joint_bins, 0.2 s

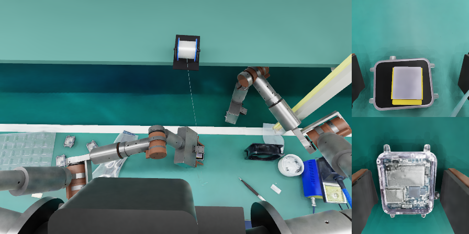R joints -55 67 61 -85 35 108 146, 460 -291 17, -2 -7 -100, -95 32 0, 48. L joints -106 -107 155 -86 -18 71 15, 264 -136 30, -7 -59 -81, -100 9 2, 70. Camera 32 -39 953, 40 1 -92, 2 -100 0

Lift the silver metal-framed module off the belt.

128 128 128 128 128 128 128 158 128 128 128 128 128 128 128 249
